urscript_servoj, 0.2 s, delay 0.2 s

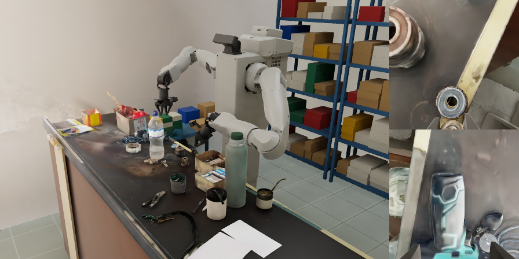R joints -70 -103 83 137 -7 -18 64, 324 -361 177, 13 20 -97, 96 21 17, 50. L joints 51 45 -93 -137 83 47 -43, 287 -59 62, 24 -52 -82, -91 -42 0, 17. Camera 1366 1490 844, -53 -77 -34, -82 57 0
servoj([-1.2301, -1.8017, 1.4541, 2.3895, -0.1290, -0.3066, 1.1239]) # right
rq_move(115) # right
servoj([0.8985, 0.7832, -1.6189, -2.3899, 1.4549, 0.8143, -0.7536]) # left
rq_move(206) # left

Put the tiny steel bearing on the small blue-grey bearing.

rq_move(113) # right
servoj([0.9340, 0.7519, -1.6571, -2.3489, 1.4538, 0.7913, -0.7307]) # left
rq_move(255) # left
